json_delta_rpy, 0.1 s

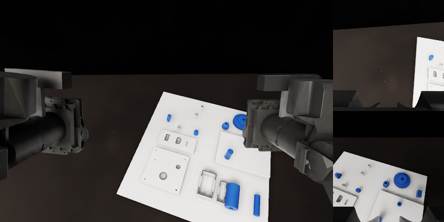R 409 -239 147, 74 2 -67, 2 -100 -1, 35. L 392 162 176, 73 -9 -67, -11 -99 1, 29. Camera 175 -36 559, 59 0 -80, 0 -100 -1

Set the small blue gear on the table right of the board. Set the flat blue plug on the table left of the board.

{"right": {"position": {"x": 9.9, "y": 1.3, "z": -9.0}, "rotation": {"roll": 0.0, "pitch": -0.3, "yaw": 0.0}, "grip": 0.47}, "left": {"position": {"x": 7.0, "y": -11.2, "z": -5.2}, "rotation": {"roll": 0.0, "pitch": -0.3, "yaw": -0.8}, "grip": 0.41}}
